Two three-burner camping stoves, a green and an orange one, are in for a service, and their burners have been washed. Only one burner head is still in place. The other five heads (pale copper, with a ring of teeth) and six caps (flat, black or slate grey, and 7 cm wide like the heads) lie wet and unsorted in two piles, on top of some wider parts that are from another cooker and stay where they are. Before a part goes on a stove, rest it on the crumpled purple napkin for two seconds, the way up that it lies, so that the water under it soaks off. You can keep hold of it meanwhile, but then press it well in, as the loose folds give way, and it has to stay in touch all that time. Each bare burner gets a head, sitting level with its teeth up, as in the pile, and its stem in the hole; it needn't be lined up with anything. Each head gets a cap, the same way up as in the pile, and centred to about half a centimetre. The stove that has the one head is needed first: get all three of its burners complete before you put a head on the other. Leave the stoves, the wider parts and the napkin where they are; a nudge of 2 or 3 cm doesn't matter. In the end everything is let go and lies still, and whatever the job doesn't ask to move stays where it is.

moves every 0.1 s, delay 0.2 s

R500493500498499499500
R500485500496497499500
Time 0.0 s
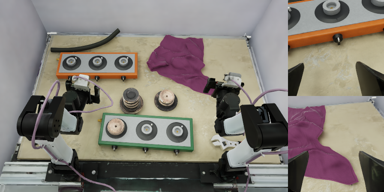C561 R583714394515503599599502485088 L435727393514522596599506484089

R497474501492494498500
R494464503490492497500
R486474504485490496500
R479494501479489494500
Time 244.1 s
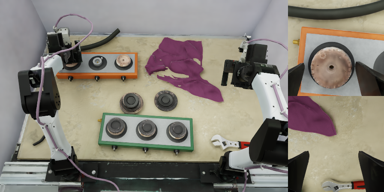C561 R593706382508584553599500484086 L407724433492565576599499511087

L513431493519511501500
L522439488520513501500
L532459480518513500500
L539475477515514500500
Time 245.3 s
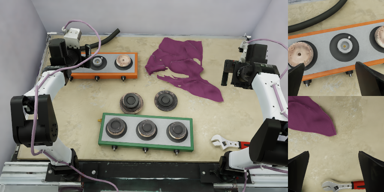C561 R593706382508584553599500484086 L430702418518546587598499480087

L542508467485512505500
L540505468485511505500
L538500469489510505500
L537499468492509505500
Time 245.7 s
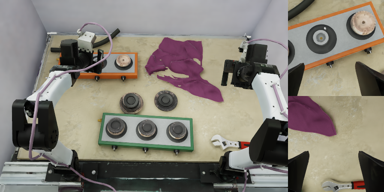C561 R593706382508584553599500484086 L444704411528556578594498467087

L538495472498509503500
L539489477504509501500
L541485482508508499500
L541486482509507497500
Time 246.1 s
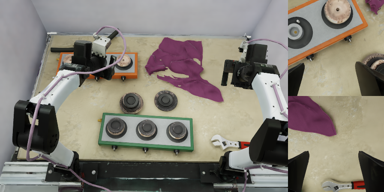C561 R593706382508584553599500484086 L457705403535563569590498456087

L528491488508504497500
L527495485506503497500
L528498482504503497500
L522498484503501497500
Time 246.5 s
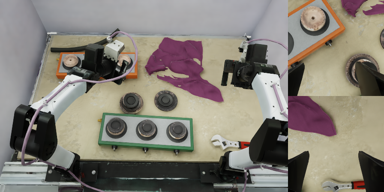C561 R593706382508584553599500484086 L470702398543559568584501446087

L528498480502503497500
L529499479502502497500
L521499483502501497500
L525504480502501497500
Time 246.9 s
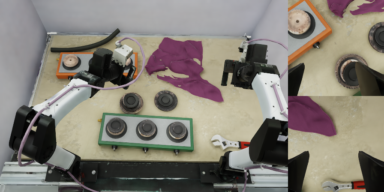C561 R593706382508584553599500484086 L478703393547558566581501441087

L524508480502501497500
L519520483502499497500
L514530487502499497500
L504535491500497497500
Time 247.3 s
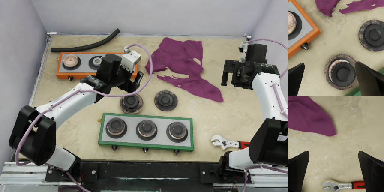C561 R593706382508584553599500484086 L486705387550558564578501438087

L499534495499496498500
L498530496499496499500
L498521497500496499500
L497518496499497499500
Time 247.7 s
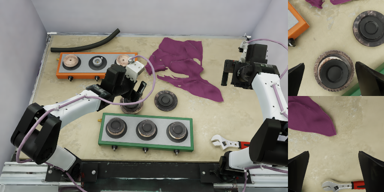C561 R593706382508584553599500484086 L488715383551559562577500436087

L497516495499497500500
L496517493498497500500
L496518492497497501500
L496517491497497501500
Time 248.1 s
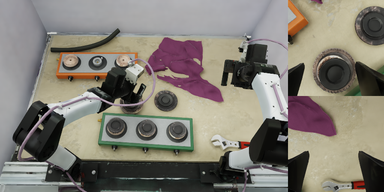C561 R593706382508584553599500484086 L487719383550560562578501437087

L496517492497497501500
L496518491497498501500
L496517491497498501500
L497514492497498500500
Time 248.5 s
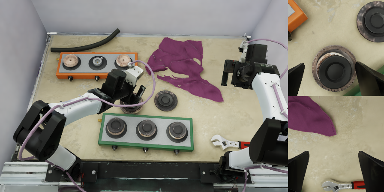C561 R593706382508584553599500484086 L486721382549562562578501438087

L498511493
L499510494
L499509494
L498510494
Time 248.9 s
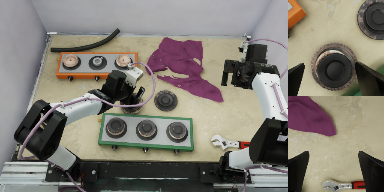C561 R593706382508584553599500484086 L486723381548563561578501438087

L499509494
L499508495
L500504497
hold
hold
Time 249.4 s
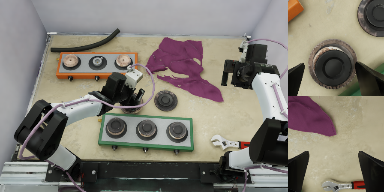C561 R593706382508584553599500484086 L485725380548564560579499438087

hold
hold
hold
hold
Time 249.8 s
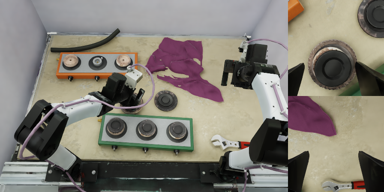C561 R593706382508584553599500484086 L485725380547564561579499439087

L500497496506500502500
L501494493513501504500
L501492491517501505500
L501485495521501505500
L501479505519500503500
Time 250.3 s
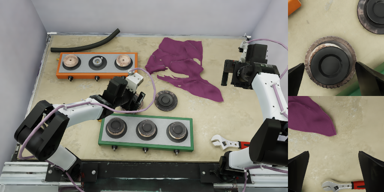C561 R593706382508584553599500484086 L485728377546564562579503439087

L500483509514499501500
L499487511510499500500
L499494508507499500500
L499496505505500500500
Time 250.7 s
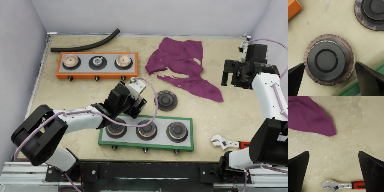C561 R593706382508584553599500484086 L486727375545557569578513439087

L499496505504500501500
L499497504503500501500
L499498503
L499498503
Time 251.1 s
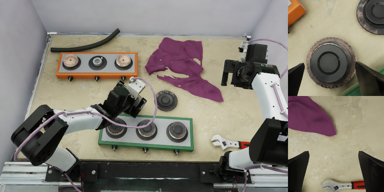C561 R593706382508584553599500484086 L486726376545554571579514440087

L499499502
L499499502
hold
hold
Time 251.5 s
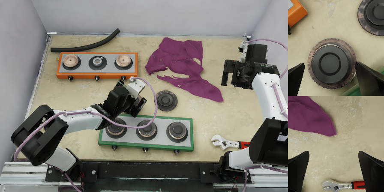C561 R593706382508584553599500484086 L486726376544553572579515441087

hold
L500498502494500498500
L500496503489500496500
L501497503483501495500
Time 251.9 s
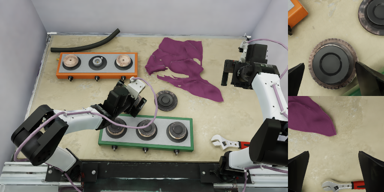C561 R593706382508584553599500484086 L486726376544553572579516440087

L502498505480500493500
L503501500483500494500
L503505494486501495500
L503504491490501496500
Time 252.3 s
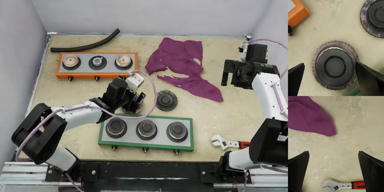C561 R593706382508584553599500484086 L485725379545559567579509440087

L503500494493501497500
L503498498495500497500
L502497499496499497500
L502496501498499497500
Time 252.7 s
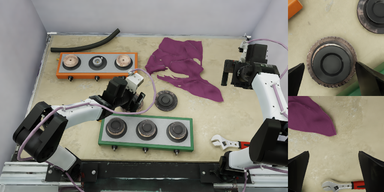C561 R593706382508584553599500484086 L485727378546563562578504438087

L502496501
L502497500
L501498501
L501498501
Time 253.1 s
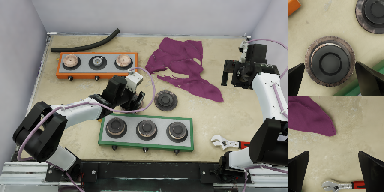C561 R593706382508584553599500484086 L485726377547564561579500439087

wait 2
L500501502
L499503503
L499505504
L499507505
L499506504
L500504503
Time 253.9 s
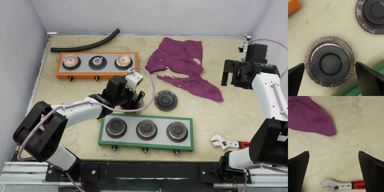C561 R593706382508584553599500484087 L485727378547564560579499439087

L500502502
L500502501
L500503501
L500503501
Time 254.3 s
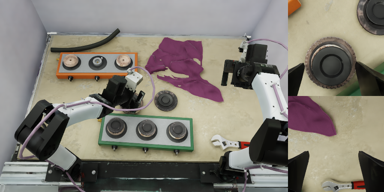C561 R593706382508584553599500484087 L485727378547564561579499439087

L499503500
L498504499
L498504498
L498504497
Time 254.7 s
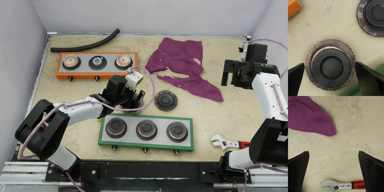C561 R593706382508584553599500484087 L486727379548563561579499439087

L498504497
L499503498
L499502498
L499502499
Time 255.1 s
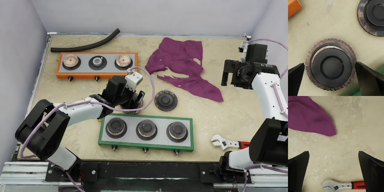C561 R593706382508584553599500484087 L485728379548563561579499439087

L501502497
L502502496
L502501496
L501500498
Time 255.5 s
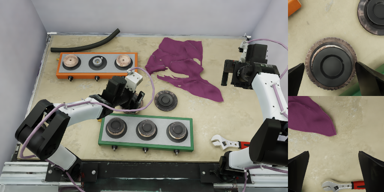C561 R593706382508584553599500484087 L485728379547563561579500439087

L501498500
L502498500
L502498500
L501498500
L501498500
L501498500
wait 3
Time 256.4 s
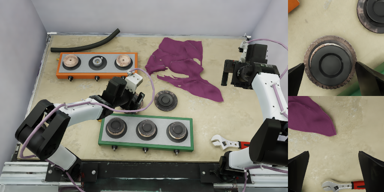C561 R593706382508584553599500484087 L485729378548564561579500438087

hold
hold
L500495501
L500491502
L501494502
L501497502
L501497502
L501497502
L501497502
L501497502
L501497502
L501497502
L501497502
L501497502
L500497502
L500497502
L500498502
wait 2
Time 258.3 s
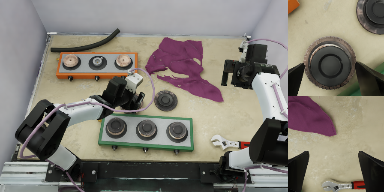C561 R593706382508584553599500484087 L486728378548563561579500439087

hold
hold
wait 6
L500500500500500500469
L500500500500500500469
